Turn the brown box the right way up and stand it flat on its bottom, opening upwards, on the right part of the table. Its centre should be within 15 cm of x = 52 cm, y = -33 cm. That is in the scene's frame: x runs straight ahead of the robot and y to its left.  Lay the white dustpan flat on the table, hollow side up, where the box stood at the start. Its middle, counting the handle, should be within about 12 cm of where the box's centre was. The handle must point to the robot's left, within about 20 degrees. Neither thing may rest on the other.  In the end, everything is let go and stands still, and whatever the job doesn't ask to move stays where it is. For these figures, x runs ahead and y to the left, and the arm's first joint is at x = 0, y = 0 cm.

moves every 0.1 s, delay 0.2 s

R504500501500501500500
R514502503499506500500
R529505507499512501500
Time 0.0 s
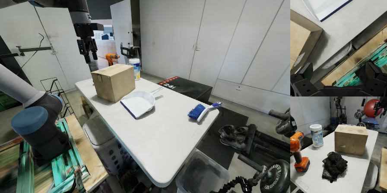C532 R429533393500600498503498400085

R545509510498518502500
R558513513497523502500
R569520515496527502500
R577528516496530502500
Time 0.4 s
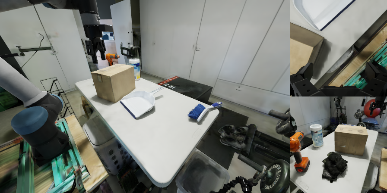C532 R443536397498600496484496401085

R581536516496532502500
R582543515495533501500
R580550513494533501500
R576554512494531501500
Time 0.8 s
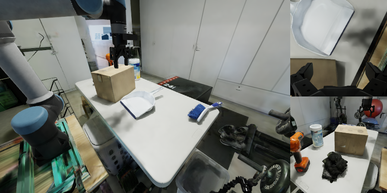C532 R472547403494600493448491415085

R569556509495529501500
R560554508495526500500
R548549505495522500500
R536539503496517500500
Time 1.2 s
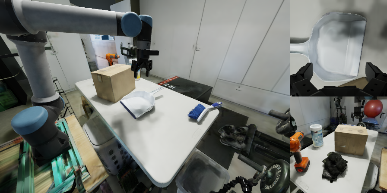C532 R497567407490599489421486441085

R521526501498510501500
R510512499499505501500
R502504499
hold
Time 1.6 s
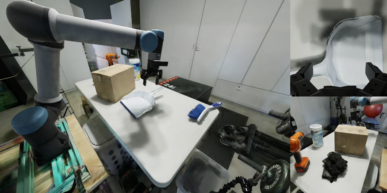C532 R507577408488598487412484455085

R500502499
R500502499
R500502499
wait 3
R506528499498500502500
R513580497495501506500
R514601496494501508500
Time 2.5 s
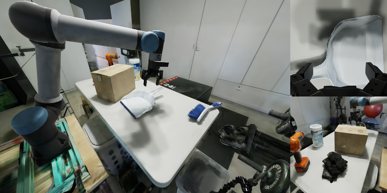C532 R508583408486598486412481455085

R507568497496501506500
R502521499
hold
hold
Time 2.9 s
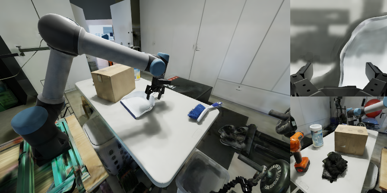C532 R511604407480596482413474457085

hold
R500499500500500500460
R500499500500500500460
R500499500500500500460
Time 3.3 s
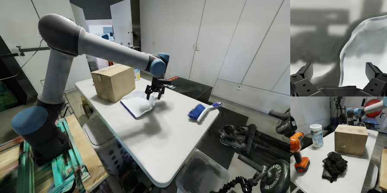C532 R511604407480596482413474457083

R501499500500500500460
R501500500500500500460
R500500500500500500460
R500500500500500500472
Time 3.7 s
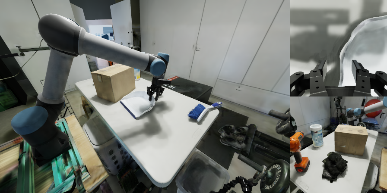C532 R511604407480596482413474457020

R500500500500500500487
R500501500500500500493
R499501500500500500493
R499501500500500500493
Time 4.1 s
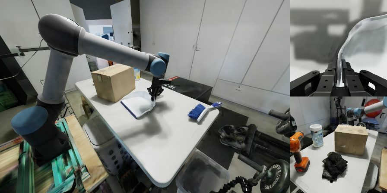C532 R511604407480596482413474457007

R499500500
R499499500
R499497500
R499495500
R499493500
R500489500500496500493
R501486499500492500493
R502484499500487499493
R502484498501485499493
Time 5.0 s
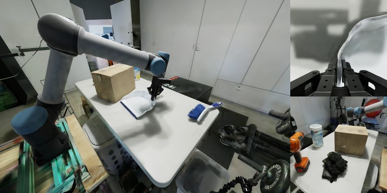C532 R511601406480596480416473452007

R501484499501484499493
R501484499500484500493
R500489500500489499493
R500493500500495499493
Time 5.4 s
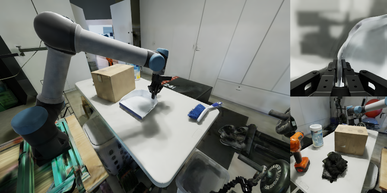C532 R512597406484596478425474439007

R499496501
R499496501
R499496501
R500496501
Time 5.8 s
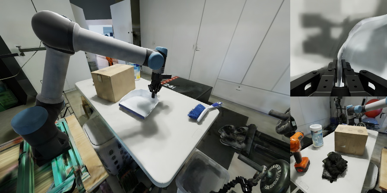C532 R512596406485596477428474436007

R500498501
hold
hold
hold
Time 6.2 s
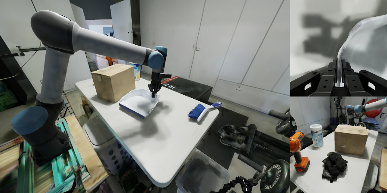C532 R513595406486596477429475435007

hold
R503499503500498500493
R511499510501494500493
R522498520501487500493
R533499531501480500493
R540500542501474500493
R544502550501470500493
R545504556501467500493
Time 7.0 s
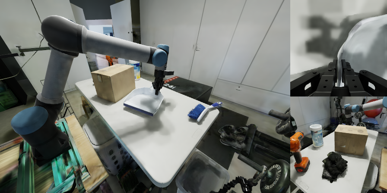C532 R524594418493597476448476418007

R543506560500465500493
R538509562499464500493
R532510561499465500493
R526512558498468500493
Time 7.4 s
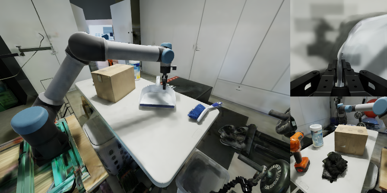C532 R538594437503597476482477404007

R520512552498472500493
R514512544497476500493
R509510533498481500493
R505509520499488500493
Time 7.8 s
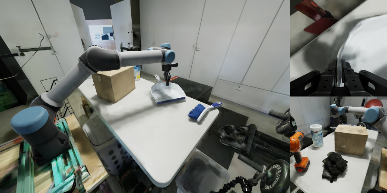C532 R546597457512597477518475405007

R502507508499495501493
R501506502
R501505500
R500505500
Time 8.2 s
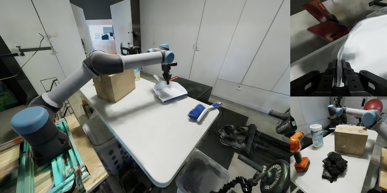C532 R547597462514596477528474407007

R500505500
R500505500
R501503499
hold
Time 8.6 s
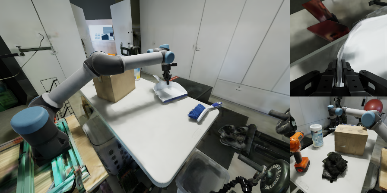C532 R547598462514596477528474407007

hold
R500503500
R500504500
R500505500
R500505499
R500505499
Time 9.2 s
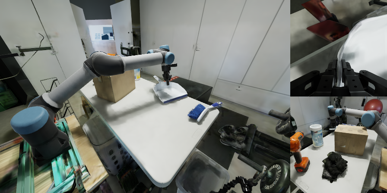C532 R547599462514596477528474407007

R500505499
R500502500
R500503500
R500503499
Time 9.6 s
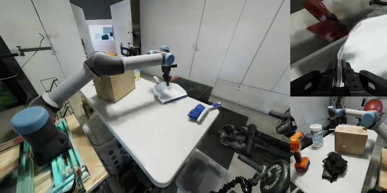C532 R547601462514596477528474407007

R500504499
R500504499
R500503499
R500503499
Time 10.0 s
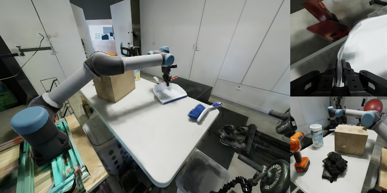C532 R547602462514596477528474407007

R500504499
R500503499
R500504499
R499504499
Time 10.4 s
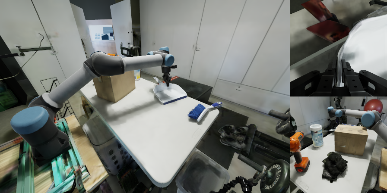C532 R547603462514596477528474407007

R499503499
R499503499
hold
hold
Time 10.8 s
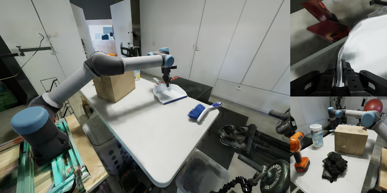C532 R547604462514596477528474407007

hold
R500500500500500500540
R500499500500500500540
R500498500500500500540
R499498500500500500540
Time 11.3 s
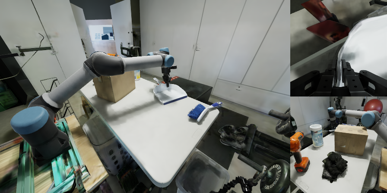C532 R547604462514596477528474407020

R500494500500500500540
R500491500500500500540
R500486500501500500529
R499486500500500500517
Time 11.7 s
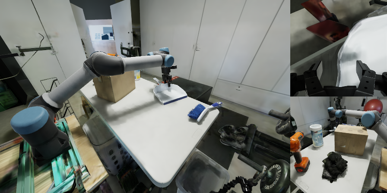C532 R547602462514596477528474408074

R500484500500500500505
R501483500
R500485500
R500485500
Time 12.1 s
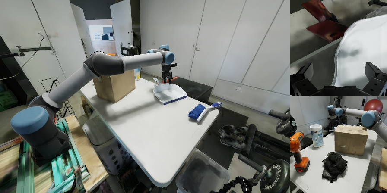C532 R547597462514596477528474408085

R500491500
R500495500
hold
hold
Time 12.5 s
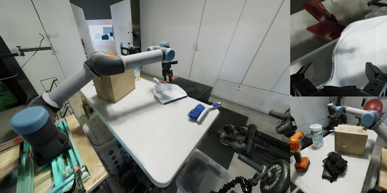C532 R547594462514596477528474408085

R500498500
R500498500
R500498500
R500498500
R500498500
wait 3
R497494500501501500500
R486481502502504499500
R469462504504509499500
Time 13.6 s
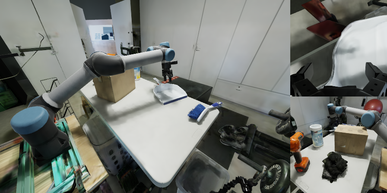C532 R547594462514596477527474407085

R450445504506514499500
R433433502508518500500
R417427498509521500500
R404425494510523500500
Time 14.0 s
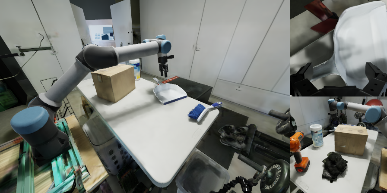C532 R532576463512598482513480403085

R393428487510524501500
R387436481509524502500
R386446475508524503500
R391458472507523503500
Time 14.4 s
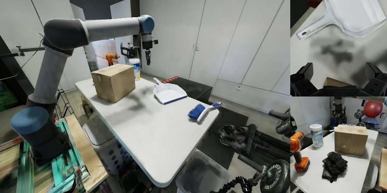C532 R495550458507599491483492402085

R401470471506521504500
R416480473505517504500
R436489478503513503500
R460495486502508502500
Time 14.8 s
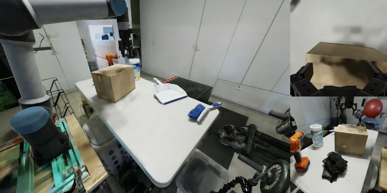C532 R456536447501600499456499410085

R482500494501504501500
R495501499
R499502501
R499502501
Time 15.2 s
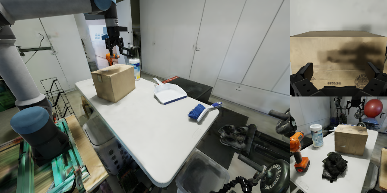C532 R449535445500600501452500412085

R499502500
R500502500
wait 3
R502516502
R506547504
R507576504
R504571501
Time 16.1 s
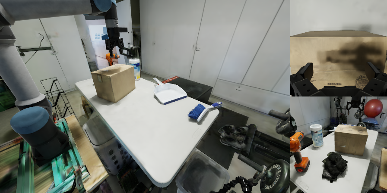C532 R450544445500600501451500413085

R501539499
R500511499
hold
hold
